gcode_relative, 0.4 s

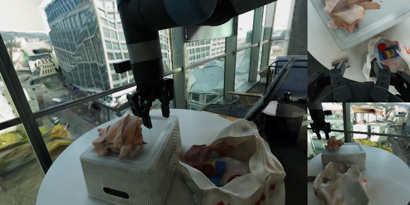R 508 222 302, 1 -8 -100, 15 -99 8, 56. Camera 169 431 491, 80 -49 -34, -55 -83 -11

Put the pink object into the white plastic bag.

G91 G1 X42.6 Y53.6 Z13.6 A2.6 B-1.4 C-31.7 S56.4
